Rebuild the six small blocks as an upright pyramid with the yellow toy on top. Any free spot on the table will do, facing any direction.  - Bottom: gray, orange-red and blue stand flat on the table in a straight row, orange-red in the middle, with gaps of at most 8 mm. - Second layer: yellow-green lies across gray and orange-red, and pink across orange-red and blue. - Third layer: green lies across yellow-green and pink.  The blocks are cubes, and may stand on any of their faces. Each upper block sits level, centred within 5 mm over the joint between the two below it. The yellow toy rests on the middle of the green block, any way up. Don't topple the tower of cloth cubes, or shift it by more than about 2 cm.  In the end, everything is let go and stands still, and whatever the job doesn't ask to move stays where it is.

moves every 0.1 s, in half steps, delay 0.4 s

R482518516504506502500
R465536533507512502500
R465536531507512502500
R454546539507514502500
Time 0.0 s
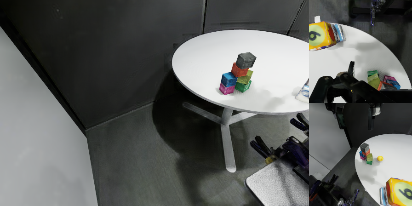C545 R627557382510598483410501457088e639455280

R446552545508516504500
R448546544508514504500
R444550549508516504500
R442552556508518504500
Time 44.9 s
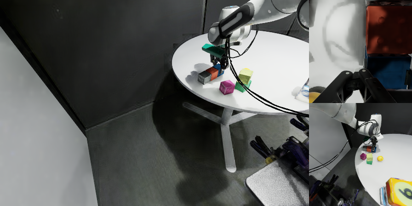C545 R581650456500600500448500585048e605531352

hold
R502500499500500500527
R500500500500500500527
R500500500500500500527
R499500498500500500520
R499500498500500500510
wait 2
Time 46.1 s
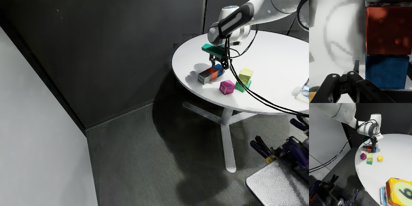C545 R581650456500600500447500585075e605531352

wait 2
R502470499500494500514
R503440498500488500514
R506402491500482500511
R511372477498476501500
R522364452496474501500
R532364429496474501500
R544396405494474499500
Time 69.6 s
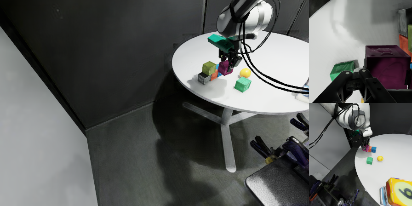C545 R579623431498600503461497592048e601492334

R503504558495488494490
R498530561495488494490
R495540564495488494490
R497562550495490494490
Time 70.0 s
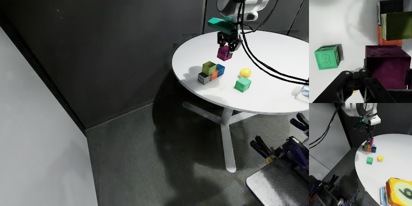C545 R580613444497600502453497588048e604494338

R499574533495492494490
R497574517495494494490
R497562510496496495490
R494546505
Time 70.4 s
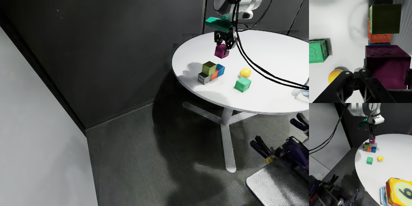C545 R579618452497600502450497586048e604503343

R491532502
R491516502
R491510502
R491508502
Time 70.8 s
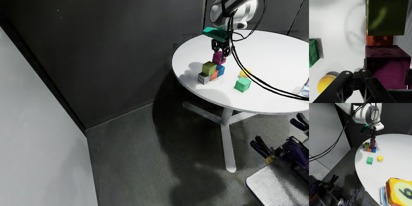C545 R579630454499600500448500586048e603513347

R493508500
R493508500
R493508500
R493506500
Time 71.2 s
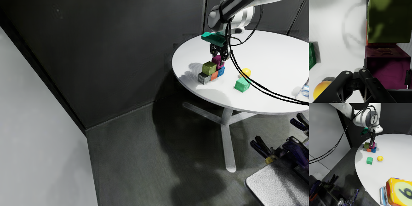C545 R577634453499600499447500585048e603517348

R493502500
R493500500
R493496500
R496494501
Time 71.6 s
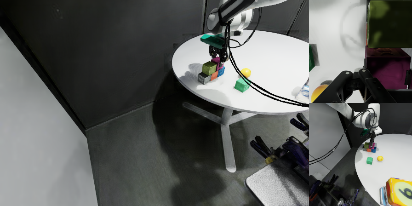C545 R576636452499600499447500585048e602518348

R496494501
R496494501
R496494501
R496494501
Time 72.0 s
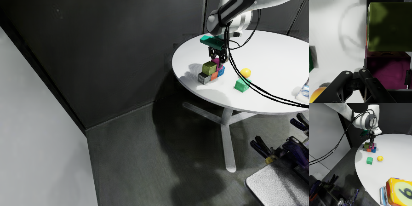C545 R576637452498600499447500585048e602519348

R497494500
R500494500
R503494500
R507496500
R507496500
R507496500
R504496499
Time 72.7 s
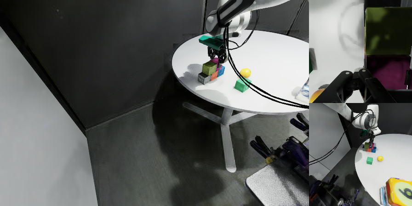C545 R575637452499600500448500585048e602519348

R504496499
R504496499
R503496498
R502496499
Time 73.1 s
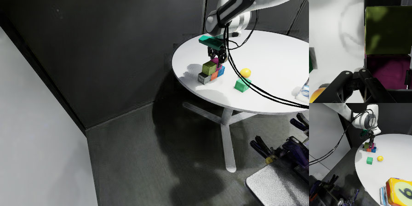C545 R575637453500600500448500585048e602519348

R500496497
R500498497
R499498496
R499500496
R499500496
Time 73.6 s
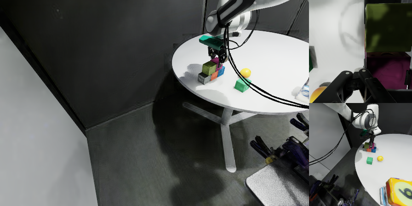C545 R575636453500600500448500585048e602519348

R499500496
R499500496
R499500496
R499500496
R499500496499500498527
R499500496499500498527
R502500496499500498527
R502500496499500498520
R505500496499500498510
R503500498
R503500498
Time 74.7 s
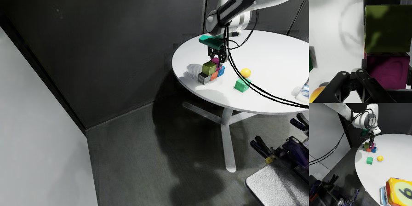C545 R575636453500600500448500585064e602518348

hold
hold
hold
hold
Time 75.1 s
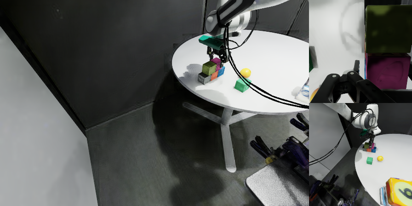C545 R575637452500600500447500585075e602518348

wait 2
R500470500501500502514
R502440499501498502514
R509400488500496500512
R517372475
R533394451498494501500
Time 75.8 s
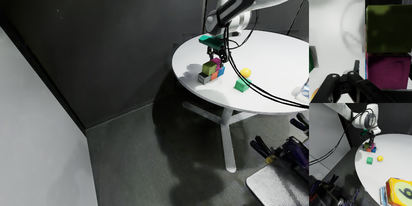C545 R575636452501600500448501585077e602517347

R546428428497494502500
R554464418497492502500
R558504417500492503500
R556530424504490502500
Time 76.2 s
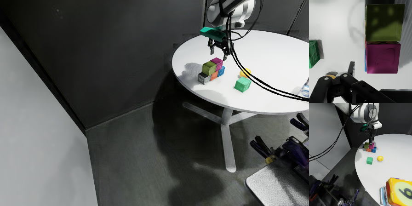C545 R577621452501600501448500585088e602508344

R554544428506490501500
R549552432507490502500
R545552437507490502500
R543550441506492505500
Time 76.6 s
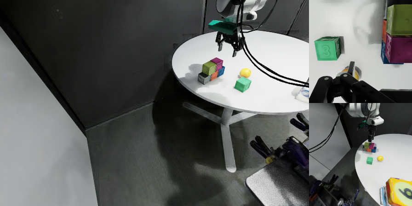C545 R586618441501600497447503585088e605496339

R540548446506492505500
R534544452508492507500
R529538461508492507500
R521530472507494510500
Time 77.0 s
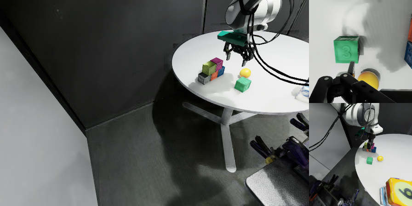C545 R594627429503600497445504583088e606491337

R510516487507496510500
R503514498507496510500
R498514507509494508500
R494516509509494508500
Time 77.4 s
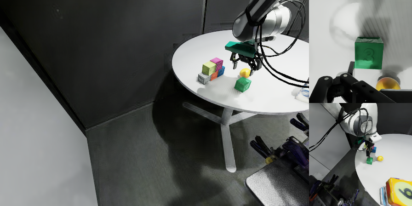C545 R601635420504600497443505582088e607490336

R496516511508496507500
R495518514508496507500
R496518515508496507500
R496522518508496507500
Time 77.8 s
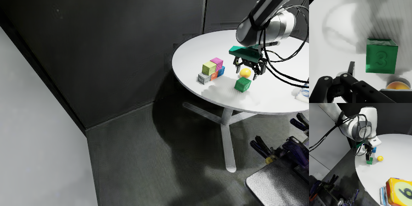C545 R603637417503600497443505582088e608489336

R496522518508496507500
R494520522508496507500
R493516525508496507500
R493514528508496507500
